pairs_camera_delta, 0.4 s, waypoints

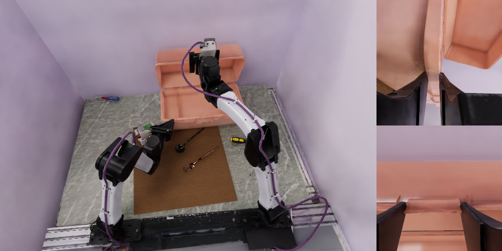R 59 -291 906, -9 -83 55, 100 -9 3, 68. L -84 -15 1008, 15 -80 58, -1 -59 -81, 14. Camera 946, -2 -55 -84

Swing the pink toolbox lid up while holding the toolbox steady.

R: position x=-4 y=-17 z=+9 rotation rx=-0.1 ry=-1.1 rz=-1.1 grip=-18 | L: grip=-14
